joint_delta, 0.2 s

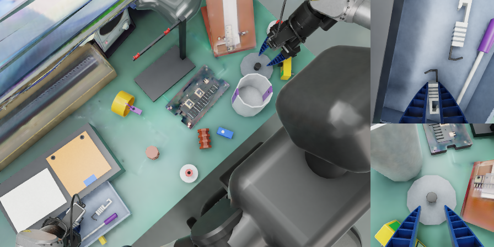R joints -4 -58 16 -84 86 -65 -5, 274 -304 56, 8 56 -82, 99 -12 1, 42. L joints -25 60 -20 -31 -93 -68 29, 284 551 29, 5 -19 -98, -97 -25 0, 15. Camera 124 212 1202, 14 -13 -98, -67 -74 0

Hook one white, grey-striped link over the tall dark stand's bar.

R496492503455521508538501 L542537510409510488448485
